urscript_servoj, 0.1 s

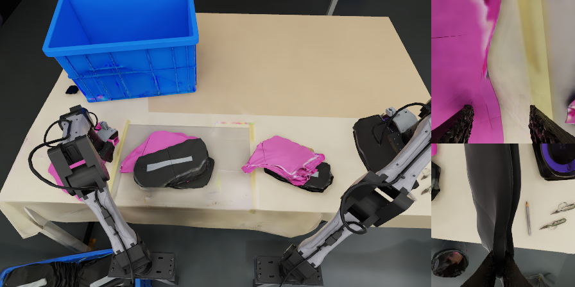R joints -45 121 139 -91 0 -61, 315 -540 249, 20 -20 -96, 25 -93 25, 9. L joints 30 129 102 -63 0 46, 373 446 25, 0 0 -100, -28 -96 0, 50. Camera -91 -5 914, 52 2 -85, 4 -100 0
servoj([-0.7807, 2.1124, 2.4302, -1.5905, 0.0056, -1.0684]) # right
rq_move(231) # right
servoj([0.5255, 2.2526, 1.7798, -1.0918, 0.0044, 0.7962]) # left
rq_move(121) # left

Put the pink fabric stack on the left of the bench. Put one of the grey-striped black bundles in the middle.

rq_move(255) # right
servoj([0.5255, 2.2477, 1.7848, -1.1087, -0.0047, 0.7938]) # left
rq_move(120) # left
